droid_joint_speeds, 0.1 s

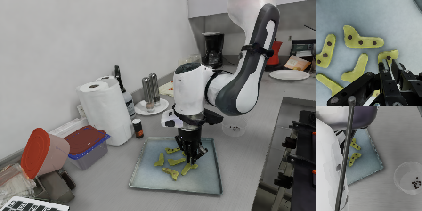R joints -9 37 28 -128 -44 156 -21, 472 225 35, 1 1 -100, -98 22 0, 13. Camera 251 594 488, 60 -66 -45, -77 -62 -13

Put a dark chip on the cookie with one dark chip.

[-0.49, -0.28, 0.29, -0.27, 0.14, -0.06, -0.66, 0.86]
